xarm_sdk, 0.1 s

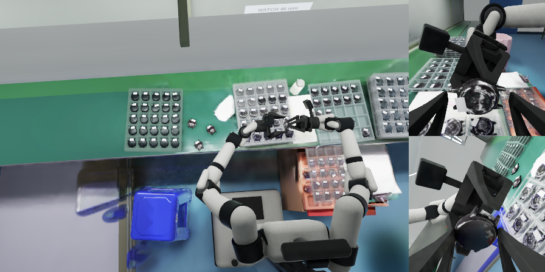R 465 -129 169, 1 100 1, 45 0 -89, 45. L 465 -108 171, -1 -100 0, -100 1 0, 67. Camera 147 284 1391, 23 -2 -97, -8 -100 0
right.set_servo_cartesian([465.0, -129.1, 169.5, -89.6, -26.7, -0.9])
right.set_gripper_position(424)
left.set_servo_cartesian([465.1, -108.4, 170.6, 107.5, -89.8, -18.3])
left.set_gripper_position(634)

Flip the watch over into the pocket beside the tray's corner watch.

right.set_servo_cartesian([464.4, -131.6, 168.7, -89.6, -26.7, -0.9])
right.set_gripper_position(335)
left.set_servo_cartesian([465.7, -105.7, 169.8, 107.5, -89.8, -18.2])
left.set_gripper_position(640)
